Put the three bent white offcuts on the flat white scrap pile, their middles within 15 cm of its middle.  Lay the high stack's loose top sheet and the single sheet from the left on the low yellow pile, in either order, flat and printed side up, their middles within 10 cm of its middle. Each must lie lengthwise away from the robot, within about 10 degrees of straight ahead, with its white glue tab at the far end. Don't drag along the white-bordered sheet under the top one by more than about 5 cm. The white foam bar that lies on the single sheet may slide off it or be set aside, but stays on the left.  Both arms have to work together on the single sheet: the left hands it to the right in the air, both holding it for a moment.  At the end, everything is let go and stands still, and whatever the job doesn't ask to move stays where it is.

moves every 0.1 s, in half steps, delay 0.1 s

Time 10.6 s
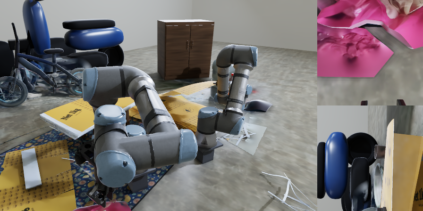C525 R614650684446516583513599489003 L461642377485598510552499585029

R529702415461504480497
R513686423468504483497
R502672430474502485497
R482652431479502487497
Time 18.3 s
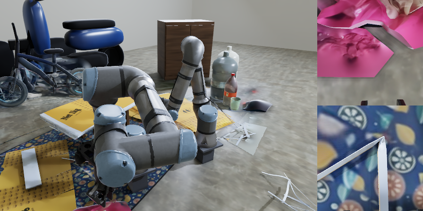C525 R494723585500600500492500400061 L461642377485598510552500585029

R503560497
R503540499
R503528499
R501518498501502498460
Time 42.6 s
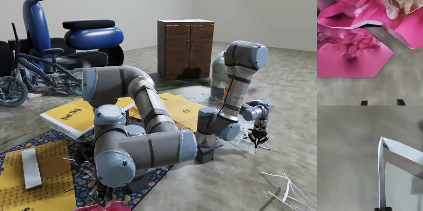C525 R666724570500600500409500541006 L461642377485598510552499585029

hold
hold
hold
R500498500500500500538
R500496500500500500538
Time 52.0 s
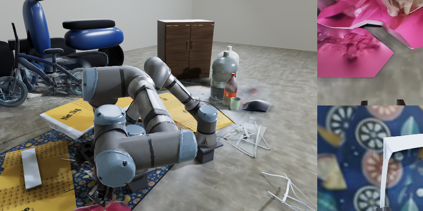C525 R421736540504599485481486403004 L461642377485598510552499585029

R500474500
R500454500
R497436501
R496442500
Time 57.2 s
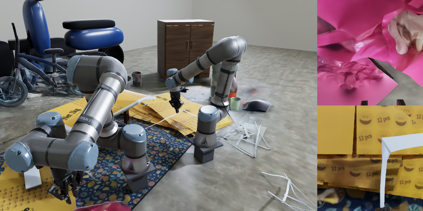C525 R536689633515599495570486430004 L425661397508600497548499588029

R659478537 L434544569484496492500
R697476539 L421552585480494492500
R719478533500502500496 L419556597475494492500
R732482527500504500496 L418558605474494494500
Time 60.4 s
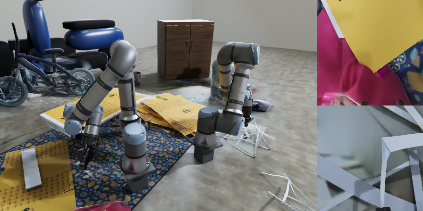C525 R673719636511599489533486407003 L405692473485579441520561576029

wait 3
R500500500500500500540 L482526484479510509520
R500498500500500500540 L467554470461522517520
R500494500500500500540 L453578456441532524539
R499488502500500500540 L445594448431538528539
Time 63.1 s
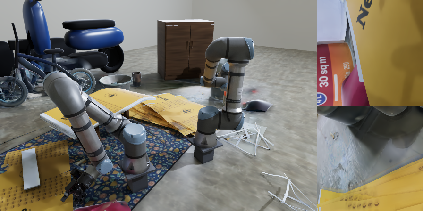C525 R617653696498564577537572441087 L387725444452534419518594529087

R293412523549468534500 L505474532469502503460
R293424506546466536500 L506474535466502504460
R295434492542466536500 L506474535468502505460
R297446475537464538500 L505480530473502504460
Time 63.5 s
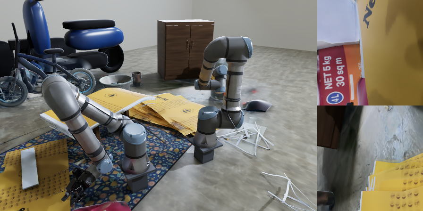C525 R596644699482548586533585460087 L388722447451524416517597518051

R299456464534462539500 L506484524480502503460
R304468446528460539500 L504486517487502501462
R309478435526458538500 L503486510491502501471
R314490420519456538500 L502482505496500500481
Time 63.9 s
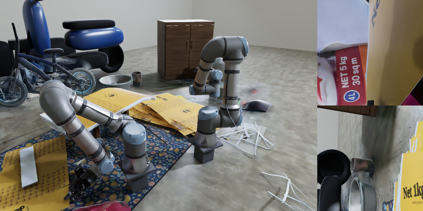C525 R571638696462530587523595477087 L388720450450515415516598509014

R321500410518456537500 L501478503498500499490
R365502427510466528500 L501480503
R409502447507476520500 L499484502
R451502467504486510500 L499490502
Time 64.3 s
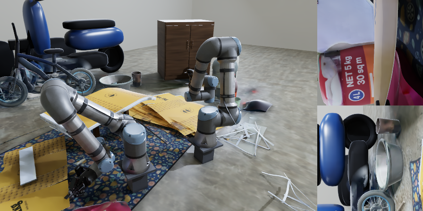C525 R549637686443516580511599488087 L388717450450514415516598507002

R474500483502492505500 L499494502
R488500491
R495500496
hold
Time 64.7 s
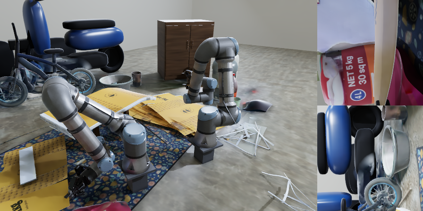C525 R546637684440514579509599489087 L388717450450515415516598507002

hold
hold
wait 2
L499470514495498502497
L497440529490494504497
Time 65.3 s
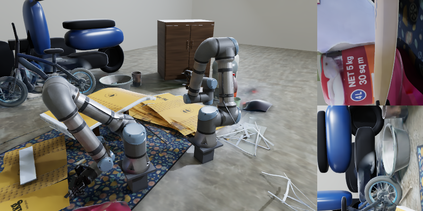C525 R546637684439514578509599489087 L388716451450514415516598507002

L497404540487490506497
L498376544485486505497
L501354541485484505496
L507340537487482506497
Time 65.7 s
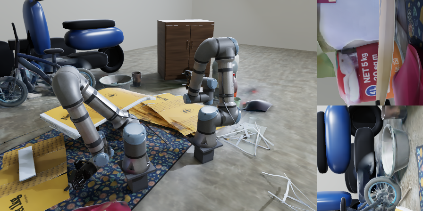C525 R546638684440514578509599489087 L388707455453510412514599503003

L512322529490482504497
L515308523490482504497
L517290517492484503497
L518278514492486503497
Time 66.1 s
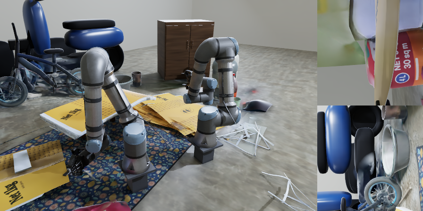C525 R546637684440514579509599489087 L389686458459504409512599499002

L519266512495488502497
L520258510497490503497
L520252508499494502497
L522248504
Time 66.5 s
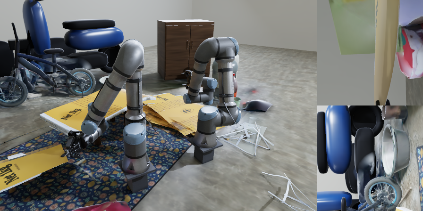C525 R546637684440514579509599489087 L390655460465501407511599497002

L523244501505500504497
L525242497507502505497
L524240494510502508497
L524240492512502509497
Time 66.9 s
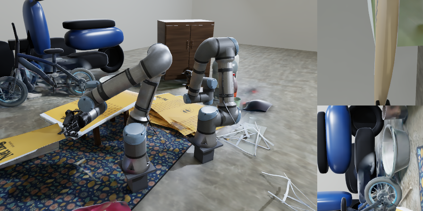C525 R546637684440514579509599489087 L392629460465502407510600499002

L525236491513504510497
L525234491513504510497
L525238491515504510497
L523244490515506510497
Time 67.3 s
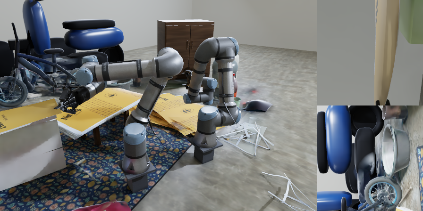C525 R546637684440514579509599489087 L394597459463506407506600504002

L517270496520508514497
L511296500526510517497
L492330525540516524497
L475354546553522530497
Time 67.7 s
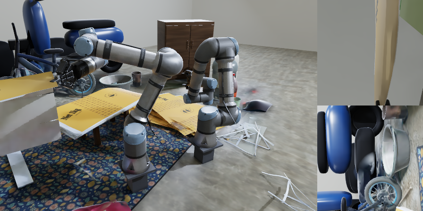C525 R546637684440514579509599489087 L396566459459512410500599513002

R471492491510496508500 L453390574558532532497
R443484482519492516500 L438416596563540531497
R417476471528488526500 L421446624559554524497
R399472462535484531500 L406466644557566518497
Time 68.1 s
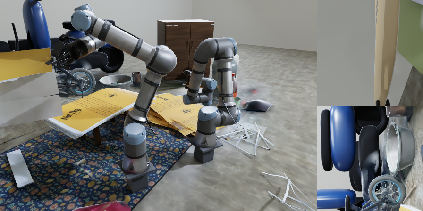C525 R543636683438510578506600493087 L391554466447524419491594534002

R390470452537482536500 L393480666551582512497
R387472442541482538500 L382488683546594508497
R391476438538482539500 L379492691538604502497
R399478434537482538500 L380492695530608499497
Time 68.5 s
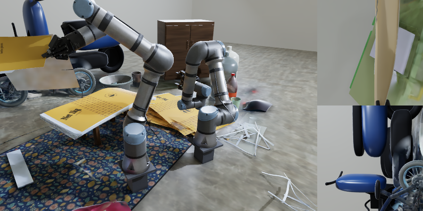C525 R530633678433489573492599508087 L378551484423536447501583556002

R405482430535482537500 L388494695522612498497
R408484427533482537500 L396496691516612498497
R411486422531480536500 L409500692512612498497
R410486417531480536500 L419504694507614498497
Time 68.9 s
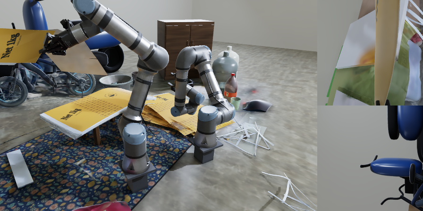C525 R518630670431468565476595522087 L364551508409541491528577558002

R414488412528476537500 L428506697505612498497
R418490409526474536500 L436508700504612500497
R424492405525470536500 L443508699504610500497
R427494402522466537500 L449506699503608499497
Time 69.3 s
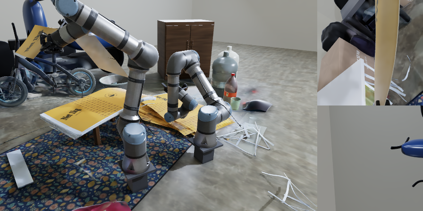C525 R507628659432450553460586530087 L354552532416542534553575540002

R433496398520462536500 L456502693503602499497
R436496395518456535500 L462500687502598501497
R439498392517452533500 L473496683502594501497
R443500389515450532500 L481494678502592501497
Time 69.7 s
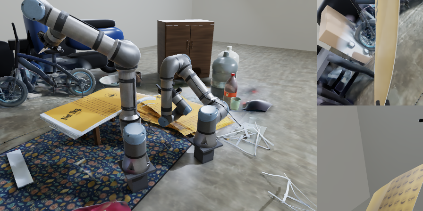C525 R498627646434434535440575529087 L348553558442542570566574511002

R445500388515448532500 L490492672502588501497
R448502387513448531500 L498490669502584501497
R461502414510460523500 L501492627502562501497
R473502442507472516500 L503494585502542501497
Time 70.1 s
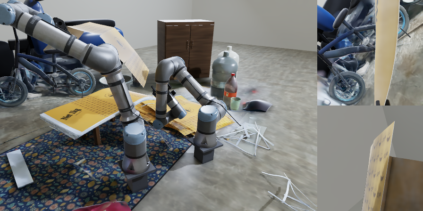C525 R491627633438424517426565519087 L347551579470541586566574487002

R485502466503484508500 L501498548500524500497
R493502484503492503500 L499500523500512500497
R497502492 L498500510
L498502506
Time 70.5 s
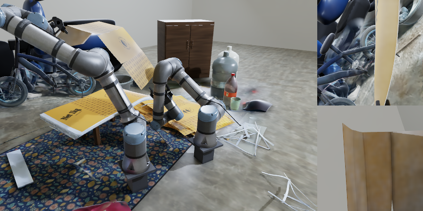C525 R490627629439421512423562515087 L347551584479541589564574481002

hold
hold
hold
hold
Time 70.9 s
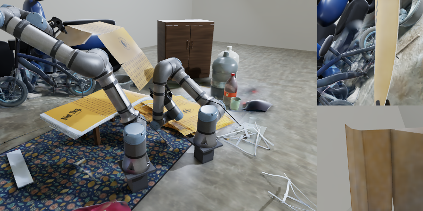C525 R490627628439421511423562515087 L347551585480541589564574480002

hold
R505478498500504504488
R507456492501506509488
R506436491502508512475
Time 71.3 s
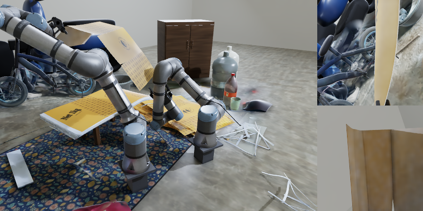C525 R490627628440421511423562515087 L347552585480541589564574480002

R503422488501508513475 L503496499
R492418493502508512473
R482418497501506509476
R471420502500504504474
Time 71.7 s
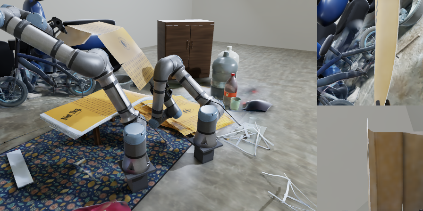C525 R490619627444418513420558518064 L347551585479541589564574480002

R464422505501502503478
R470440505501500503460
R477458504501500503460
R487474501499500502460
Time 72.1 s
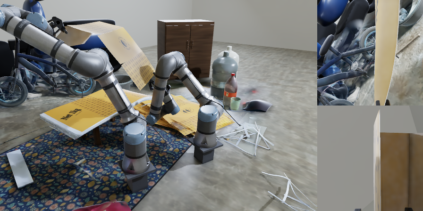C525 R486610628445417513420556519039 L347551585479541589564574480002

R494486500500500500460
R498492499500500500471
R500494500500500500485
R500496500500500500495
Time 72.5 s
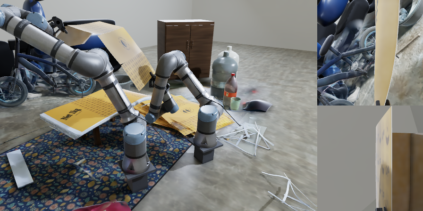C525 R485608628445417513420556519003 L347551585479541589564574480002

hold
hold
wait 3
R500492500 L488530502498500493497
R500482500499500497497 L476556506498500488497
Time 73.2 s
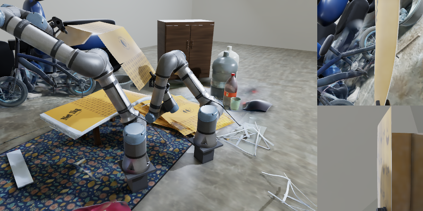C525 R485608628445417513420556519003 L347551585479541589564574480002

R500468500500500496497 L467592508495500481497
R500456500498500493497 L460620510495500474497
R500448500497500490497 L462646509494500472497
R500440500498500488497 L467664508493500469497
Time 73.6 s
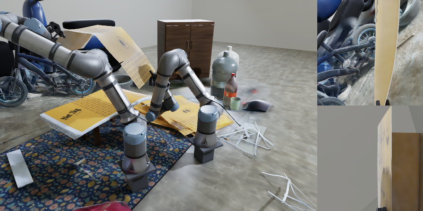C525 R485604628444419514421558519003 L343563586483544588570569479002

R500434500498500488497 L478676506492500467497
R500430500496500488497 L488684504492500467497
R500426500497500486497 L500686500493500469497
R499424502497500486497 L510686497493500474497
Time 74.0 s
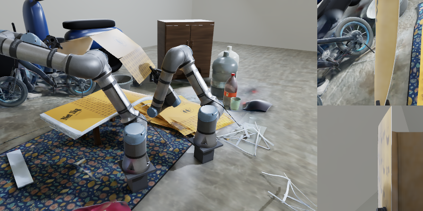C525 R485596628440422514424562518003 L340584586489549586578558477002

R499422502497500486497 L519676497495500479497
R501420503497500486497 L526666495496500483497
R501420503497500486497 L530648495497500490497
R502418501497500486497 L533636494499500497497
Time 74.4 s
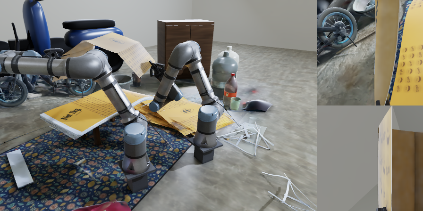C525 R484587628435425515427566517003 L341603586493551586583551476002

R502420501497500486497 L533618494500500504497
R500422500497500486497 L531604493503500510497
R500424500497500486497 L529588492503500514497
R499428502496500488497 L528574494503500519497
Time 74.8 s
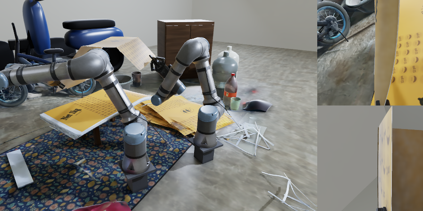C525 R484578628431429516431571516003 L345619585494551586583551476002

R501432503496500488497 L526560493505500519497
R501438503496500488497 L526550493505500521497
R502444501497500490497 L524540492505500521497
R502450501497500490497 L524532492505500519497
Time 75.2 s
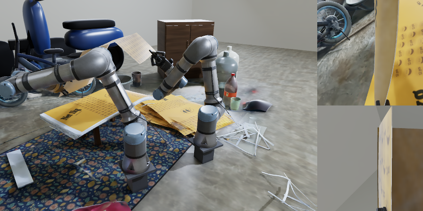C525 R484568628427434517435575515003 L349628584489549587578558477002

R502464501498500493497 L519520495503500514540
R502476501 L513510494503498510540
R499486502 L508500490502498507540
R499492502 L506492485500498504540
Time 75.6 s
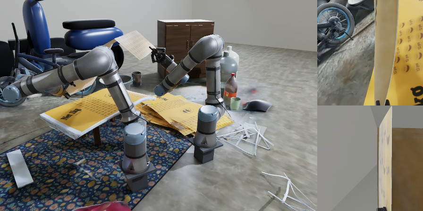C525 R484565628425436517437577514003 L351630584487547587575562478008

R499496502 L510474454499500502536
L512456425499500502522
L519436387500500500508
L524420359500500500508
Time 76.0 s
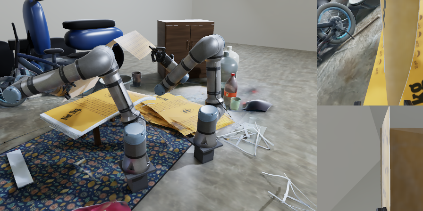C525 R484564628425436517438577515003 L352628579486547587574563478045

L520432383
L514450415
L508470452
L505484476
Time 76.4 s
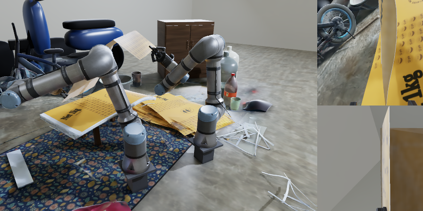C525 R484564628425436517438577515003 L354621565486547587574563478049

L503490488
L502494494
L501496498
hold
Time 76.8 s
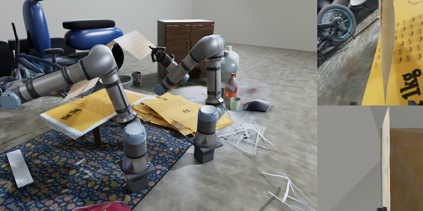C525 R484564628425436517438577515003 L354619563486547587574563478050

hold
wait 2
R515490564500506500497
R529482628501512498497
R550476683501518496497
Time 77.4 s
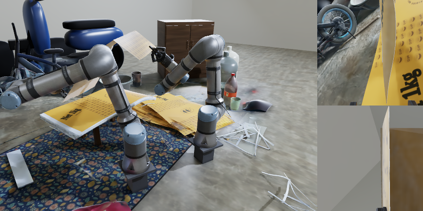C525 R485564630425436518438577515003 L354619563486547587574563478050

R566474718500522494497
R591480726500526494497
R611486720498530493497
R633494714499536491497
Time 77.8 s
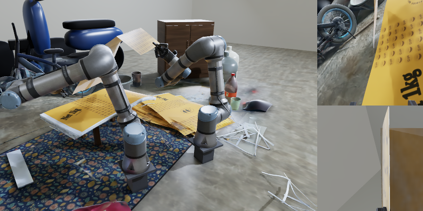C525 R493561657426438525441578521003 L354619563486547587574563478050

R648502707499542491497
R665508703497548490497
R676514701497552490497
R685518696495556491497
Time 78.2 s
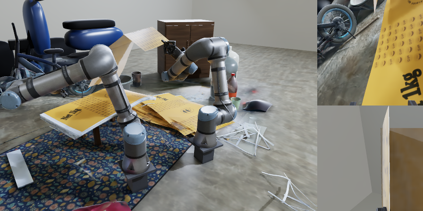C525 R508561679429440537448580529003 L354619563486547587574563478050

R691522692495558491497
R693528682493556491497
R694532672493554491497
R692542656492546488497
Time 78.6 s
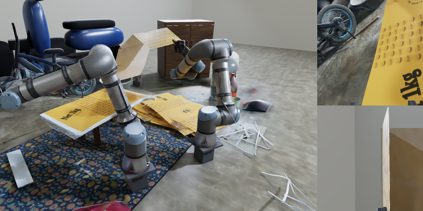C525 R530564703437444554459583538003 L354619563486547587574563478050

R690552644492540488497
R694594629490534487497
R698634619488528487497
R686672595488524487497
